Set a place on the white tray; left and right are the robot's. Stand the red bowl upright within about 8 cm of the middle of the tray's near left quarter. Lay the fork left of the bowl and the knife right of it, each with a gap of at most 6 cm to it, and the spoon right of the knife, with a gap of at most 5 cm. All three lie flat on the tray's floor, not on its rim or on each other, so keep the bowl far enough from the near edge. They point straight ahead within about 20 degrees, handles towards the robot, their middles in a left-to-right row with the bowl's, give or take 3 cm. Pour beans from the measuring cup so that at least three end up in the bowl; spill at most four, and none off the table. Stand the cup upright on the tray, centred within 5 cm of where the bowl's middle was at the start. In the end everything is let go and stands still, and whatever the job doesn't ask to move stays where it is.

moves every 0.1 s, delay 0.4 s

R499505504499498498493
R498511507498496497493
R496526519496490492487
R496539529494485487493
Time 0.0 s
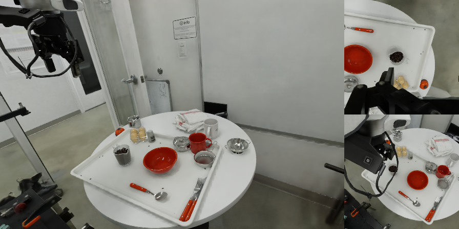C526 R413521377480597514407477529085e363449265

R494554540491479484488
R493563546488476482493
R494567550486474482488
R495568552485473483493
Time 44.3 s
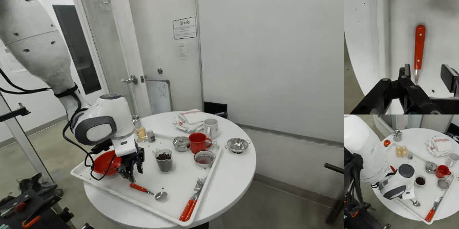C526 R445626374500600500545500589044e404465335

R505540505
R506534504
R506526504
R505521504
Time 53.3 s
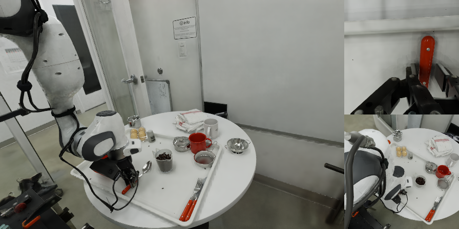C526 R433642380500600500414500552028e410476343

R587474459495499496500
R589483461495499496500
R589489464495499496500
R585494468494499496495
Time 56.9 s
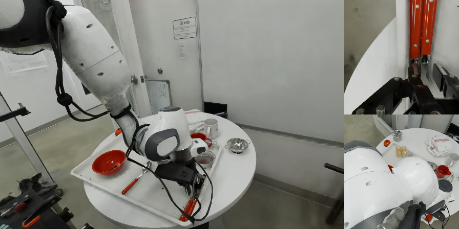C526 R499640359511599490413515546022e429486333

R502503505504503499500
R502502505504503499500
R502502505504503499500
R502502505504503499500
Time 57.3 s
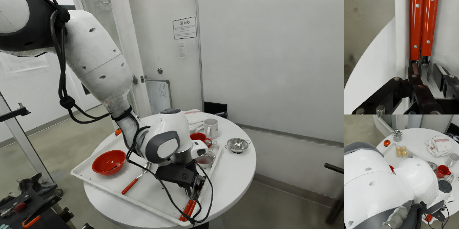C526 R499642359511599490413515546022e430487334

R500502504503502500500
R499502503
R499501503
R499501502
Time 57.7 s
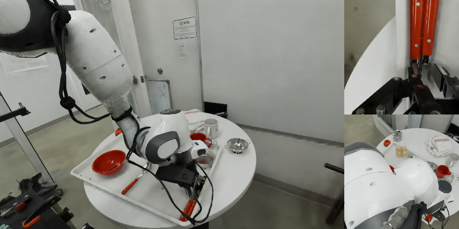C526 R499642360512599491413515547022e430488333

R499501502
hold
hold
hold
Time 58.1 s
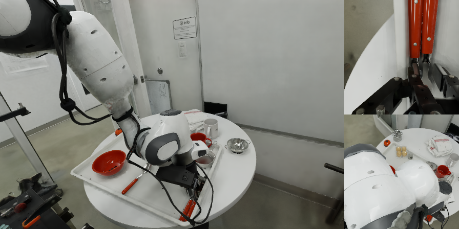C526 R499642360512599493414514549023e431488333

R500500499500500500477
R499500499500500500477
R499501499500500500480
R498501499500500500490
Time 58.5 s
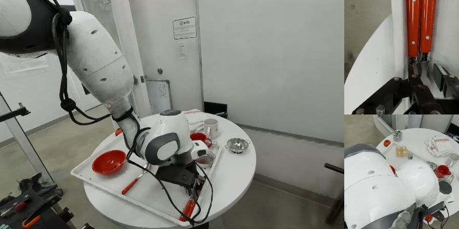C526 R499642361512599493414514549023e431488333

R498500499500500500490
R498500500500500500490
R495495501
R492489503
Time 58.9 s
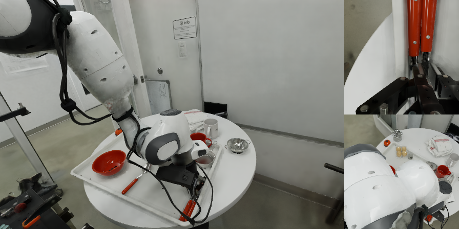C526 R499642361512599493414514549010e431488333

R491479503
R489470504
R490466503
R492464501
R493470498
R492477496
R492483495
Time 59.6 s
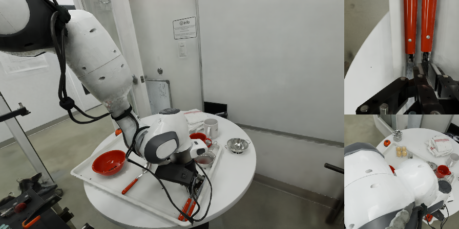C526 R499640362512599494414514548010e430487333

R492486495
R493487495
R494487496
R496487497
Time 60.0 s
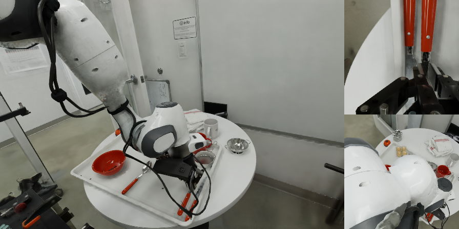C526 R498636363513599495414514548010e428483332

R497490497
R499494497
R500499497
R501502498
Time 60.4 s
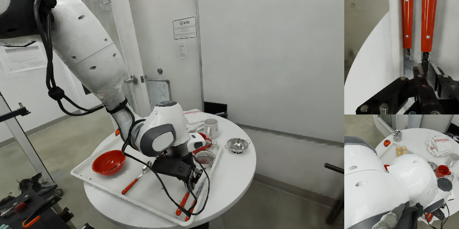C526 R497634363512599494414513548010e427482331

R501503499
R502503501
R502503501
R502503502
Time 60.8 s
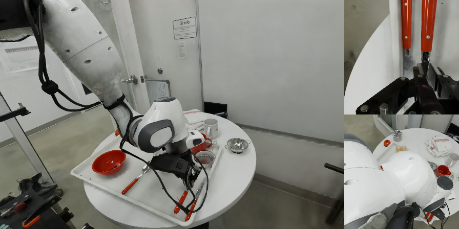C526 R496631362512599493414513549010e426479331

R502503501
R502503501
R502502501
R502503501
R502495501
R502488501
R499468503
R494448505
R479445510
R464449513
R441465520
R425479525499501501490
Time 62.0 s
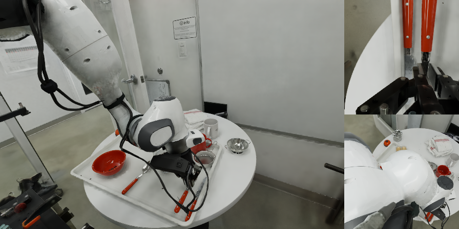C526 R497629362512599493414514549010e424478331

R415488528
R413491530
R415491531
R418490531500500499490
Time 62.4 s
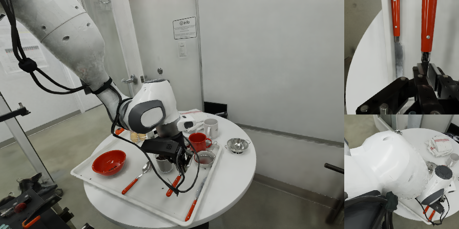C526 R489618369513599494414514549010e416470330

R421490533
R423490534501501499490
R425491535
R426491536
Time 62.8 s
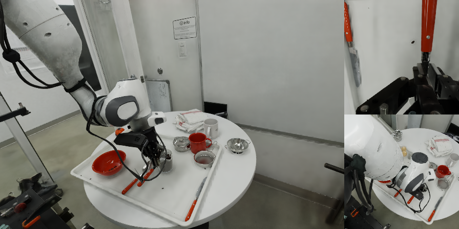C526 R463618381511599492415513550010e404465335

R426491538
R426492539500500499491
R427492542
R429492545499501499491
